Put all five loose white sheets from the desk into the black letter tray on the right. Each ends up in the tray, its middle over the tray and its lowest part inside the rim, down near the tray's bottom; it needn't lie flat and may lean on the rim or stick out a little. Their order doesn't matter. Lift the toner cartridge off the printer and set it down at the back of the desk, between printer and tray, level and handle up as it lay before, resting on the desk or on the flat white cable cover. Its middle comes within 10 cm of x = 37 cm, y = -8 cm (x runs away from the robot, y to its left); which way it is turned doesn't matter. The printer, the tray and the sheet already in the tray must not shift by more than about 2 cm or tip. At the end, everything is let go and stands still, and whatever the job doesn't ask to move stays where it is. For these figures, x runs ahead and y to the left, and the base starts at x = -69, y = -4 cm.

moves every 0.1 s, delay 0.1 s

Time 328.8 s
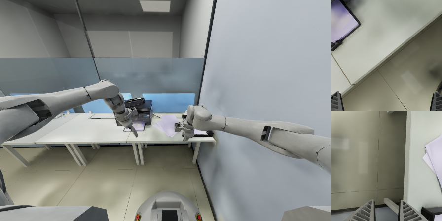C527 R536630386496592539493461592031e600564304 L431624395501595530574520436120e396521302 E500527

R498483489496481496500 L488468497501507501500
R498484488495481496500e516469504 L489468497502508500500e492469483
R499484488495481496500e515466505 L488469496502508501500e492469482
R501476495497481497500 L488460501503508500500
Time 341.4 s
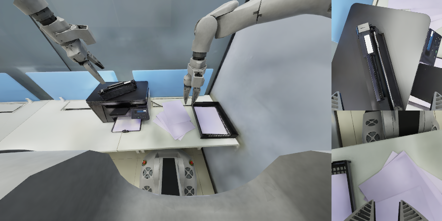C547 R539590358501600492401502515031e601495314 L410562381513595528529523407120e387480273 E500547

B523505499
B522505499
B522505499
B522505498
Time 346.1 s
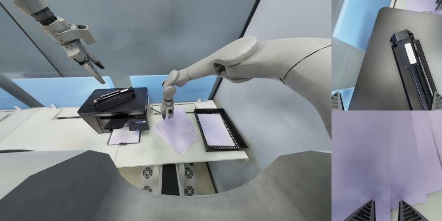C547 R501661374497599513403500477031e560537322 L406569377513595528529523407120e383487268 E500547

R501505499
R501505499
R501505500
R501505500
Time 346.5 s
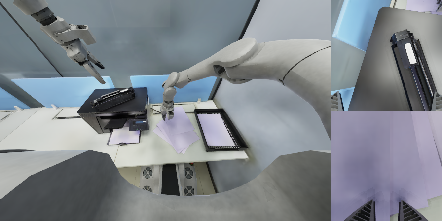C547 R501663373497599513403500477031e560538322 L406569377513595528529523407120e383487268 E500547

R501504500
R500504500
R500505500
R500505501
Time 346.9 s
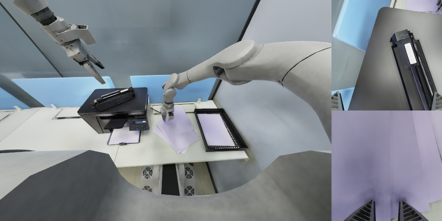C547 R502664372497599513403500477031e560539322 L406569377513595528529523407120e383487268 E500547

R500504502
R500504501
R500504501
R500504502
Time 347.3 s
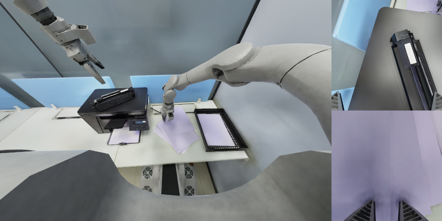C547 R502666372497599513403500477031e560540322 L406569377513595528529523407120e383487268 E500547

R500504502
R500504501
R500504500
R500504500
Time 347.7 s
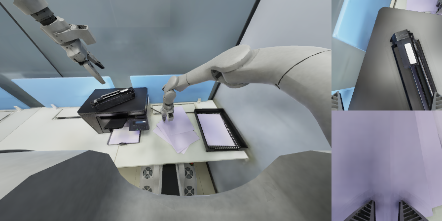C547 R502667372497599513403500477031e559542321 L406569377513595528529523407120e383487268 E500547

R500500500
R500500500
R500499500
R500498501
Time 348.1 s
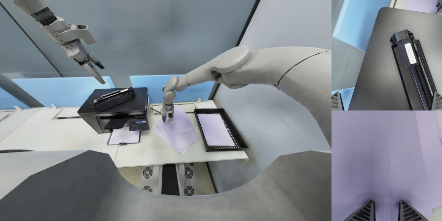C547 R501668372497599513403500477031e559542321 L406569377513595528529523407120e383487268 E500547

R501497501
R501496501
R501497501
R500498501500500500469
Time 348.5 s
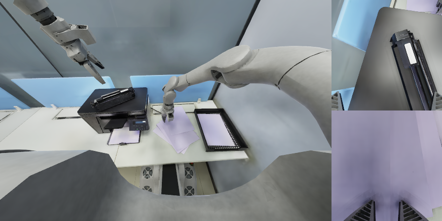C547 R502668372497599513403500477031e559542321 L406569377513595528529523407120e383487268 E500547

R500498501500500500469
R500498502500500500487
R500498502500500500493
R500499501500500500493
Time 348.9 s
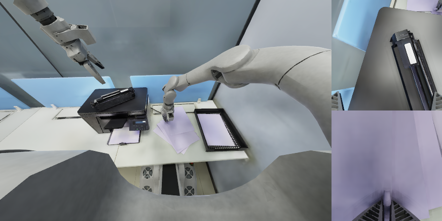C547 R502667372497599513403500477008e559541321 L406569377513595528529523407120e383487268 E500547

R499499500500500500493
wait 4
R500494500
R500488500
R501482501
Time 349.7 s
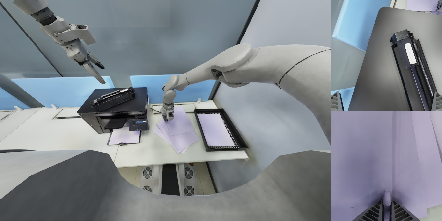C547 R502666372497599512403500476008e560540322 L406569377513595528529523407120e383487268 E500547

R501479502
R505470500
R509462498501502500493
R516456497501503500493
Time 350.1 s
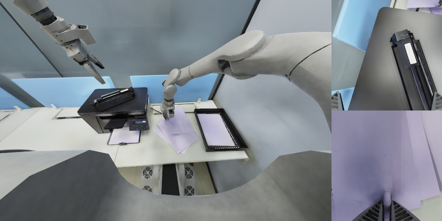C547 R502656371498599512403500477008e564532323 L406569377513595528529523407120e383487268 E500547

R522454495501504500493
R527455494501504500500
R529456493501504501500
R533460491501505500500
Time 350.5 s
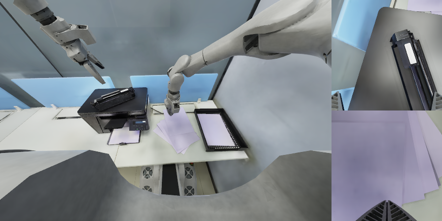C547 R511639367498599512402500481000e574519322 L406569377513595528529523407120e383487268 E500547

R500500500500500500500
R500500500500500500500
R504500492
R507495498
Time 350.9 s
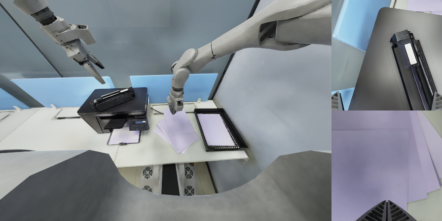C547 R514634365498599512402500482000e579514320 L406569377513595528529523407120e383487268 E500547

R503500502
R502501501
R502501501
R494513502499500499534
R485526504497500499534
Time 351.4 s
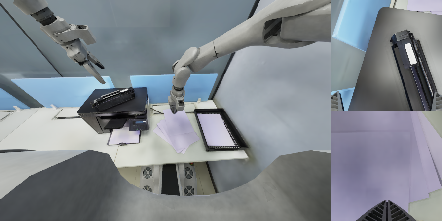C547 R515634365499599512401501483005e579514320 L406569377513595528529523407120e383487268 E500547

R480532500496499499523
R478533499495499500500
R478534499495499500500
R480532498496499500500
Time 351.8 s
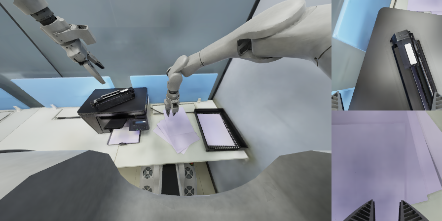C547 R509644368500600508401502483032e570523323 L406569377513595528529523407120e383487268 E500547

R485522496497499500500
R490519496
R492519497
R493518498
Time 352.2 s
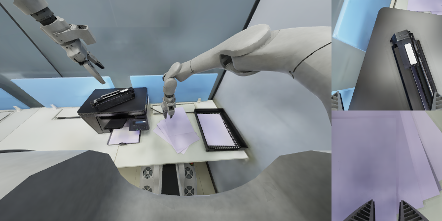C547 R504653369500600505401501483032e562532323 L406569377513595528529523407120e383487268 E500547

R495516498
R496513497
R498511497
R498509498
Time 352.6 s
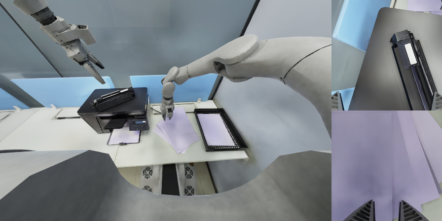C547 R502658369500600505401501483032e559537322 L406569377513595528529523407120e383487268 E500547

R498508498
R498508498
R499508498
R499508497
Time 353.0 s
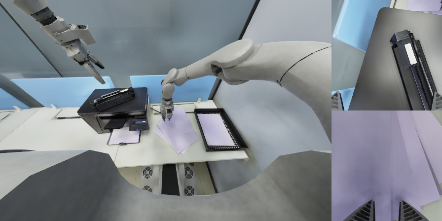C547 R502660369500600505402501483032e558539322 L406569377513595528529523407119e383487268 E500547

R499506497
R499504498
R500503498
R500503498
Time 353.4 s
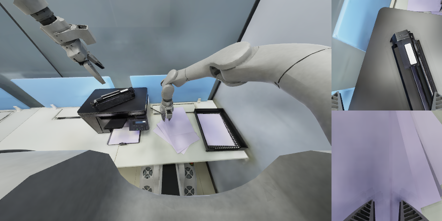C547 R501661369500600505402501483032e557540321 L406569377513595528529523407119e383487268 E500547

R500502498
R500502498
R500502498
hold
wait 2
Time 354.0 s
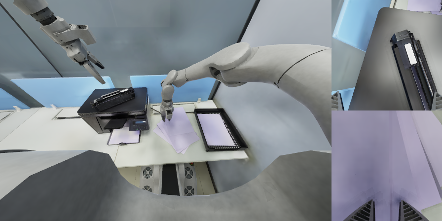C547 R501662369500600505402501482032e557541321 L406569377513595528529523407119e383487268 E500547

hold
R500502500
R500504500
R500505500
R500505500
R500505501
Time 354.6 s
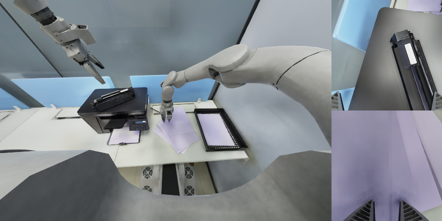C547 R501663368500600505402501482032e556542321 L406569377513595528529523407119e383487268 E500547

R500504501
R500505500
R501505500
R501505500
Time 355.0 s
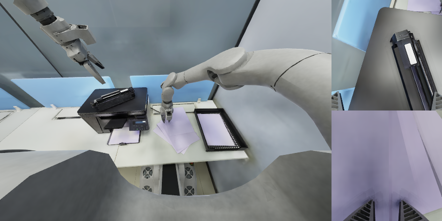C547 R501665368500600505402501482032e556543321 L406569377513595528529523407119e383487268 E500547

R500503501
R500503501
R500503500
R500502500
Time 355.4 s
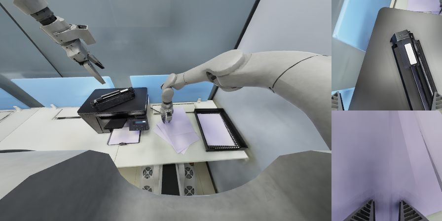C547 R501667368500600505402501482032e555544320 L406569377513595528529523407119e383487268 E500547

R500502501
R500502501
R501503500
R501503501
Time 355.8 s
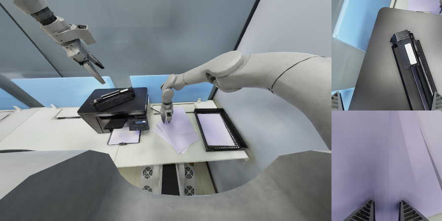C547 R501667368500600505402501482032e555545320 L406569377513595528529523407119e383487268 E500547

R500500500
R500500500
R500499500
R501498501
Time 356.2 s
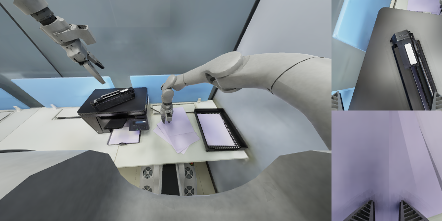C547 R501668368500600505402501482032e555545320 L406569377513595528529523407119e383487268 E500547

R501497501
R500496502
R500497502
R500497502500500500467
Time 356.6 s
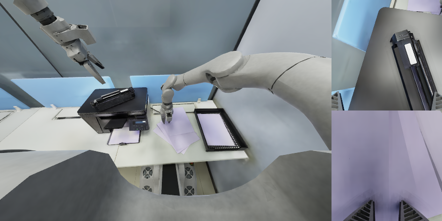C547 R501668368500600505402501482032e555545320 L406569377513595528529523407119e383487268 E500547

R500498502500500500467
R499498502500500500486
R499498502500501500493
R500499501500500500493
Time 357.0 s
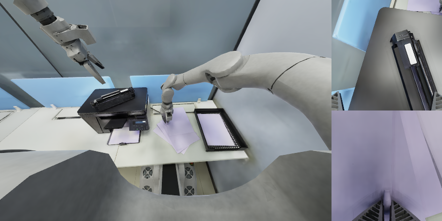C547 R501667369500600505402501482008e554545320 L406569377513595528529523407119e383487268 E500547

R500500500500500500493
hold
R500501501
R500503501
R499504499
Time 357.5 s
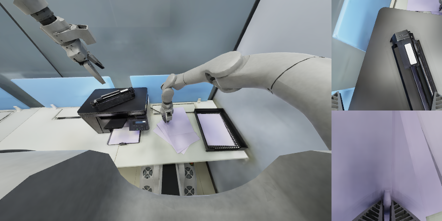C547 R501667369500600505402501482008e554545320 L406569377513595528529523407119e383487268 E500547

R500500500
R500500500
hold
hold
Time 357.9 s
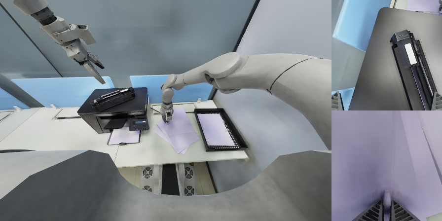C547 R501668369500600505402501482008e554546320 L406569377513595528529523407119e383487268 E500547

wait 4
R500494500
R500488500
R501481502
R501477504
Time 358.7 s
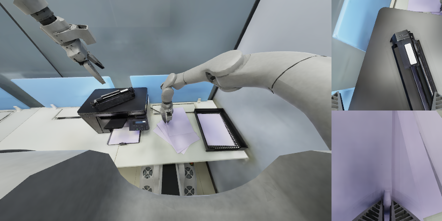C547 R501665368500600504402501481008e555543320 L406569377513595528529523407119e383487268 E500547

R505467503
R509458501
R517452499501503500493
R522451497502504500493
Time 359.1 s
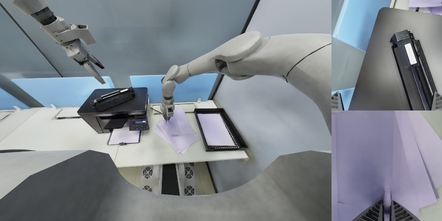C547 R503653366500600503402501482008e562533322 L406569377513595528529523407119e383487268 E500547

R527452496502504500493
R529453495501504501493
R534457493501504500493
R538461492501505498493
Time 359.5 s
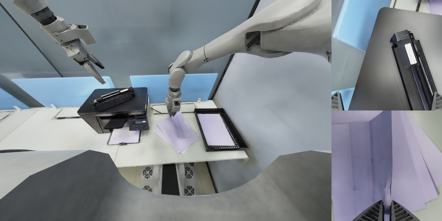C547 R513636362500600504401500486008e576517321 L406569377513595528529523407119e383487268 E500547

R541464490501505498493
R542467490502505498493
R538472491501505498493
R533476492501505498493
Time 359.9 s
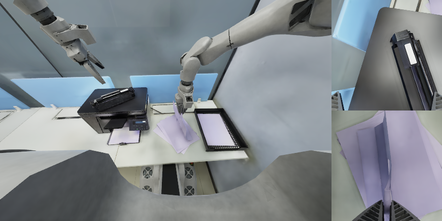C547 R529624356503600504400504491008e589505315 L406569377513595528529523407119e383487268 E500547

R529480493501504498493
R529482493501504499493
R532483493501504499493
R531484494501504498493
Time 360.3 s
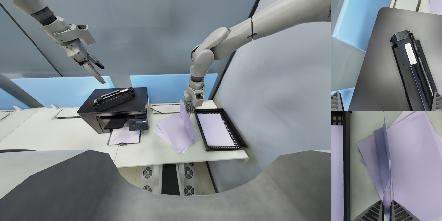C547 R540617352506600504400506496008e598500309 L406569377513595528529523407119e383487268 E500547

R533490496501503497493
R536496497501502497493
R534498497500501497493
R532502499500500497493
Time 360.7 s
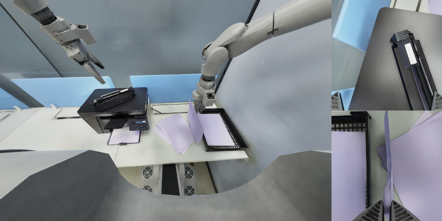C547 R554614350510599504400510499008e605498303 L406569377513595528529523407119e383487268 E500547

R535508501501500496493
R532509501501501497493
R530510500500501497493
R533511500500500497493
